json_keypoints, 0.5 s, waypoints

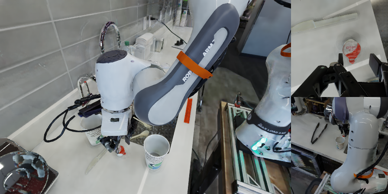R 491 296 229, -2 -1 -100, -36 -93 1, 50. Camera 321 553 692, 27 -75 -61, -92 -38 6
{"arm": {"points": [493.1, 296.7, 348.7, 503.6, 328.4, 228.3, 478.6, 263.1, 229.2]}}

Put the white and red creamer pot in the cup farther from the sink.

{"arm": {"points": [500.7, 296.8, 322.6, 512.2, 329.1, 202.4, 487.2, 263.6, 202.8]}}
